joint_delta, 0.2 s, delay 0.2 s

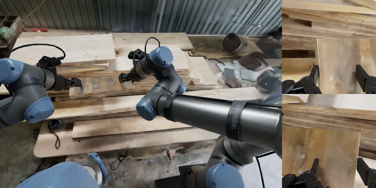R joints -45 -95 -121 -22 91 32, 495 20 283, 36 39 -85, 29 -91 -30, 62. L joints -60 -75 -135 -42 63 20, 469 286 279, 46 -26 -85, 2 -95 30, 62. Camera 25 43 849, 55 -13 -82, -10 -99 9

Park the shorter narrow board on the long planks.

R499498468538498508499 L482487478537500489499
